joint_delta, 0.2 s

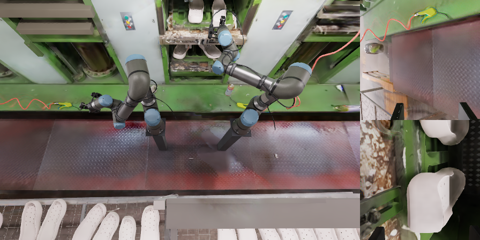R joints -36 -83 -104 -39 40 -53, 583 -129 794, 89 -6 -44, 44 -3 90, 87. L joints 15 -90 -145 15 75 100, 72 881 481, 8 77 -63, -1 -63 -78, 61. Camera -500 153 1663, 38 0 -92, 0 -100 0

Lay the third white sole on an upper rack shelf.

R488486504520508488474 L500500500500500500501
